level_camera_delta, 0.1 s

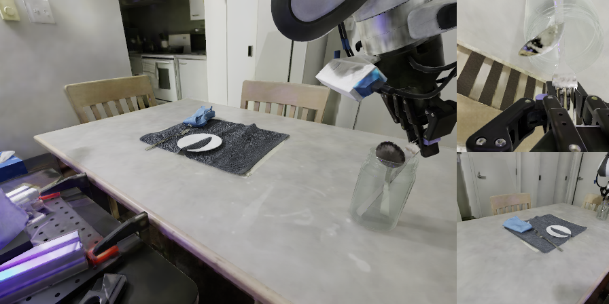R 307 148 328, 46 89 -3, 8 0 100, 23. Camera 299, 0 44 90, 100 1 0

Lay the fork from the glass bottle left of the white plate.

R496496501499500497477
